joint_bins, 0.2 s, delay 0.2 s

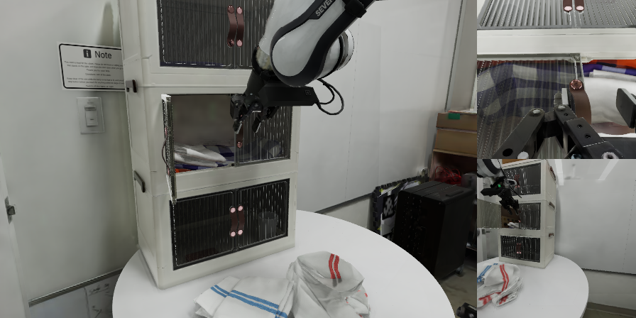R joints -5 4 9 -126 -15 164 22, 674 58 428, 57 -4 -82, 8 100 1, 51. Camera 48 490 524, 82 -53 -23, -55 -84 0

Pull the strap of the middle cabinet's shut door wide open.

128 131 128 131 127 128 129 114
